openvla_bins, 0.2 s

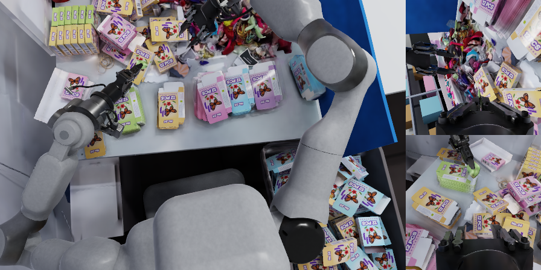R -55 -285 1050, -56 40 72, -50 -86 9, 45. L -181 -207 1033, 48 -67 57, -36 45 82, 2. Camera 1145, 0 -18 -98

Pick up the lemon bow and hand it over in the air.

138 123 129 129 144 146 113 110 134 130 123 124 100 0
